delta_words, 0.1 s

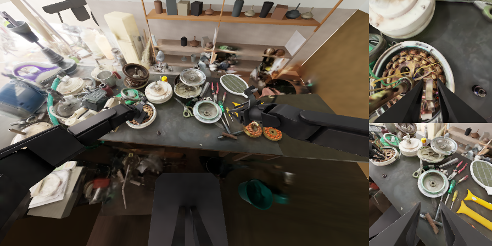R 227 385 291, -44 65 62, 81 0 58, 40. L -245 533 365, 20 86 47, 81 13 -57, 28. Base. Camera 600, 0 86 50, 100 0 0

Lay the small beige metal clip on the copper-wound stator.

R right 0 tipaway 0 open 1 L left 1 up 4 near 2 tipaway 0 open 2
